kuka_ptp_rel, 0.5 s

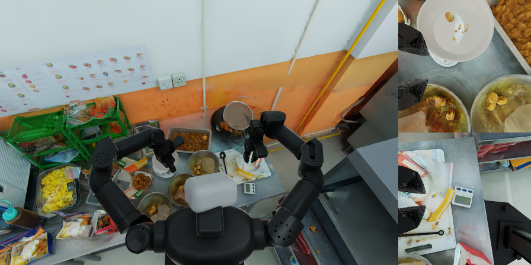R joints -100 -46 106 -74 -15 -69 94, 410 -260 194, -22 -2 -97, -10 99 0, 19. L joints 70 137 65 -97 132 71 32, 405 200 131, 3 -1 -100, -67 -74 -1, 38. Camera -114 29 1268, 56 -1 -83, -2 -100 -1

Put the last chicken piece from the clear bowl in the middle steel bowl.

R: GRIP(19.5)
L: PTP_REL {A1 -5.82, A2 1.11, A3 -11.02, A4 -4.65, A5 -71.31, A6 -12.77, A7 -69.40}
L: GRIP(32.5)
